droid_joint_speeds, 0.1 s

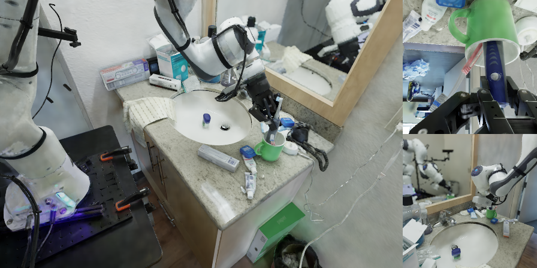R joints -12 28 9 -108 -67 127 121, 649 -180 137, 14 -70 -70, 98 20 0, 26. Camera 170 -516 606, 37 61 -70, 87 -50 2

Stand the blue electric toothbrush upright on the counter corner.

[-0.02, -0.18, 0.04, -0.03, 0.11, -0.07, -0.16, 1.00]
